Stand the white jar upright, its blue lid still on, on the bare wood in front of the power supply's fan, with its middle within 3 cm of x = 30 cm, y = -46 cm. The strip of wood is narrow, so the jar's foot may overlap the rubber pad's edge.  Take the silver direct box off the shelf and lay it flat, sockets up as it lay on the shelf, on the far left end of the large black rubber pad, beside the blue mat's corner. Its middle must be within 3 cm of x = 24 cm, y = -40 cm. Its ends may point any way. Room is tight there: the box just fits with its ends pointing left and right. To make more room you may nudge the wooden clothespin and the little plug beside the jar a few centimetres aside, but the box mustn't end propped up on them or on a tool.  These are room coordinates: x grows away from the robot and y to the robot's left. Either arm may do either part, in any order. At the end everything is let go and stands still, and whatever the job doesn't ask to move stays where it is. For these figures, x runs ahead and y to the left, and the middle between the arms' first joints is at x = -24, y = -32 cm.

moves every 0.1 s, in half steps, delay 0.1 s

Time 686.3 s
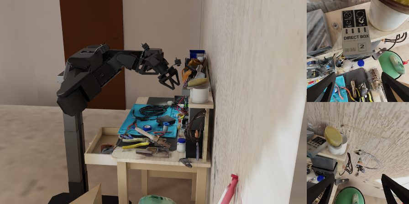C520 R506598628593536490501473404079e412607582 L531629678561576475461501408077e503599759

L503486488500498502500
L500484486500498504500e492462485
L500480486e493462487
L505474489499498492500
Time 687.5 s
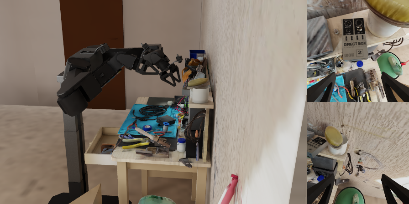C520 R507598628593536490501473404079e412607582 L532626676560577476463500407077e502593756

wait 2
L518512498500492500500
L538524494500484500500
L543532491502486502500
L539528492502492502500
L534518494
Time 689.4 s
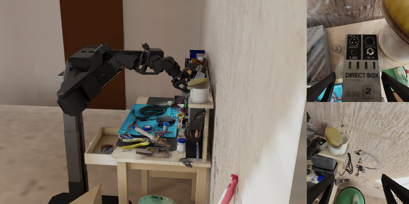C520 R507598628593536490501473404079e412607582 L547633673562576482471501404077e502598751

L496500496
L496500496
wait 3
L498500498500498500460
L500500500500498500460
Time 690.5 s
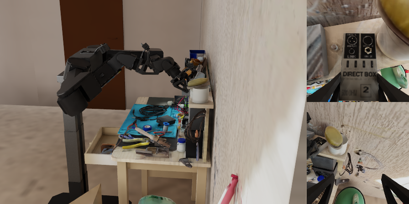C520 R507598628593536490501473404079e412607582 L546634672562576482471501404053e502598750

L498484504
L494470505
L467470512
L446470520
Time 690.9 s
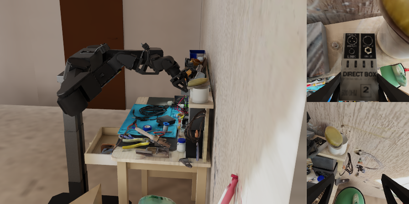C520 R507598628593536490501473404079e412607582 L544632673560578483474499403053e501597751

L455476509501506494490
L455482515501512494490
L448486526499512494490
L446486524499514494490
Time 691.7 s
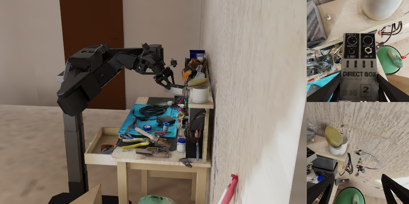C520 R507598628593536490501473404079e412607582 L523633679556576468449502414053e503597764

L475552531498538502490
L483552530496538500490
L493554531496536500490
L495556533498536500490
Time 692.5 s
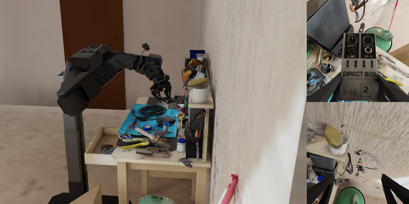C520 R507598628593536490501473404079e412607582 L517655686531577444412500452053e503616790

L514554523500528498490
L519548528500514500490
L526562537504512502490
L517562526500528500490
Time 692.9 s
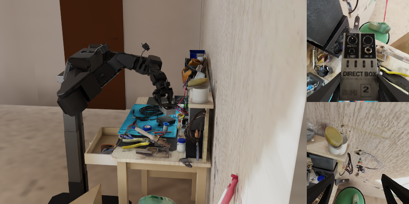C520 R507598628593536490501473404079e412607582 L518666689519577439405499470053e501620796

L521546526500516498490
L534556535504512498490
L521562530502526498490
L523550524502516498490
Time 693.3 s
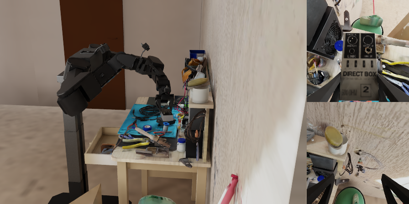C520 R507598628593536490501473404079e412607582 L518675692505575435400499491053e500622798

L531558525504510498490
L524564520502518498490
L528572519502518500490
L533576511502512500490
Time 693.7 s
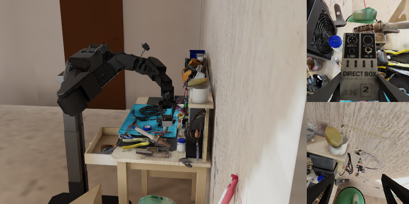C520 R507598628593536490501473404079e412607582 L521685696498576435400500502053e500624797

L528570499502508500490
L524558495502504498490
L520546498502504498490
L512528501
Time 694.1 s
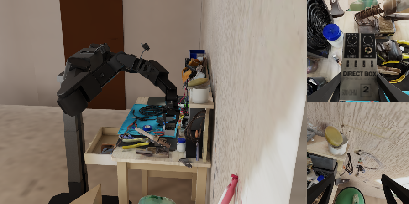C520 R507598628593536490501473404079e412607582 L525699697493576435400499510053e501629791

L510524499
L506522497
L502524496
L498522496
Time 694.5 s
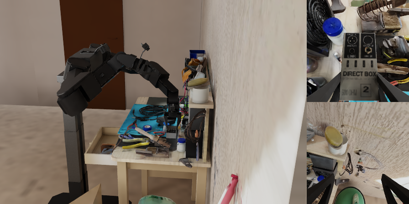C520 R507598628593536490501473404079e412607582 L527702697494576435400500509053e501630789

L498518496
L500516496
L500516496
L500516496
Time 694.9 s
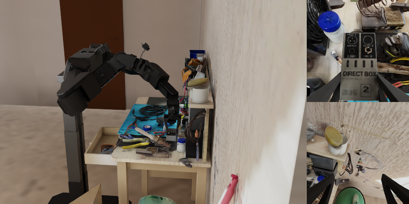C520 R507598628593536490501473404079e412607582 L527706697494576436400500509053e500632787

L500510496
L500504496
L497500494
L497500494
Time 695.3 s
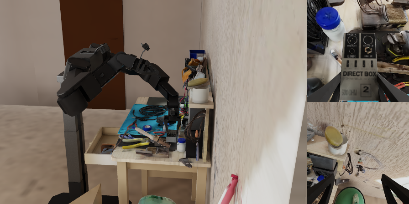C520 R507598628593536490501473404079e412607582 L527707697494576436400499509053e500633787

L497500494
L498498496
hold
hold
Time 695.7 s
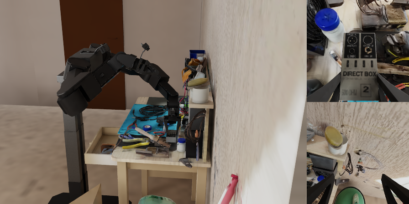C520 R507598628593536490501473404079e412607582 L527707697494576436400500509053e500633786

hold
L502510496
L503518492
L503520490
L501514494
L504514502
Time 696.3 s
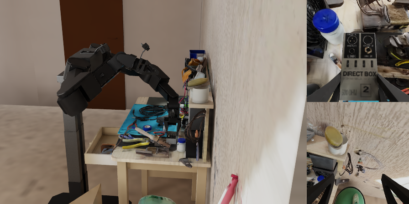C520 R507598628593536490501473404079e412607582 L527709695494576435400500510053e500634784

L504516502
L502518502
L500518498
L500512500
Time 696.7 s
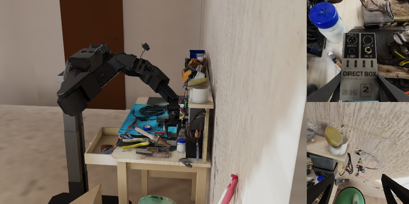C520 R507598628593536490501473404079e412607582 L527712695494576435400501510053e500635783

L500508500
L500502502
hold
hold
L500502502500502500527
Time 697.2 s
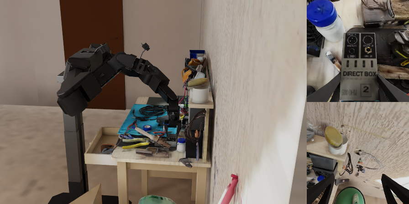C520 R507598628593536490501473404079e412607582 L527713695494576435400500510053e500636782

L500502502500502500527
L504502500502500500524
L504502500502500500506
hold
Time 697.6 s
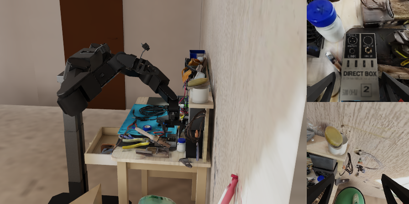C520 R507598628593536490501473404079e412607582 L527713694494576435401500510077e500636782

hold
hold
L500486504
L500472504
L500454504
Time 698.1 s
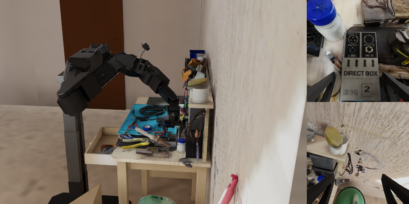C520 R507598628593536490501473404079e412607582 L527712694493577436401499511078e500635782

L503446508
L503428524
L499408532
L495398533
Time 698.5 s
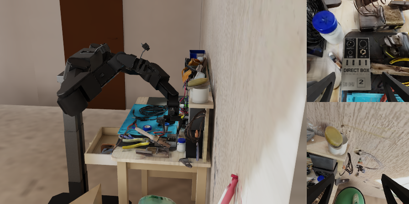C520 R507598628593536490501473404079e412607582 L526702698492578438401498511078e501629788

L495404529496500496500
L492444515
L492474505
L498492500
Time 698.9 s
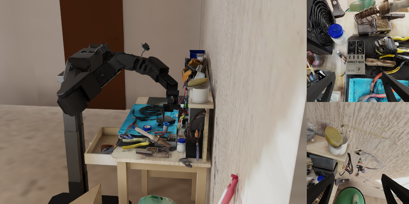C520 R507598628593536490501473404079e412607582 L526691701493577437401500511078e501623795

L498494502
L500494502
L500494502
L500494504
L500496504
hold
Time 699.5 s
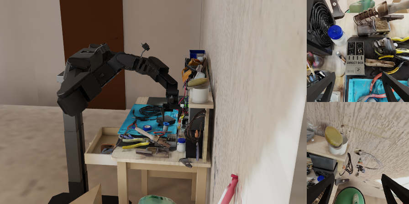C520 R507598628593536490501473404079e412607582 L525690701493577436401500511078e500623795

hold
hold
hold
hold
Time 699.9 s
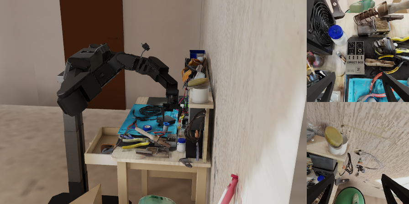C520 R507598628593536490501473404079e412607582 L525690701493577436401500511078e500623796

hold
hold
hold
hold
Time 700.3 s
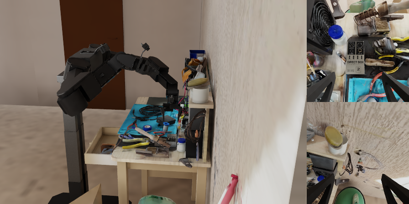C520 R507598628593536490501473404079e412607582 L525690701493577436401500511078e500623796

hold
hold
hold
hold
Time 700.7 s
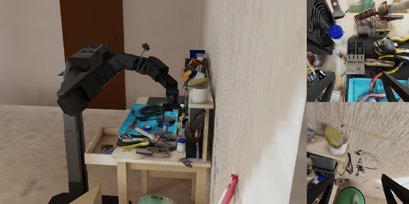C520 R507598628593536490501473404079e412607582 L525690701493577436401500511078e500623796

done
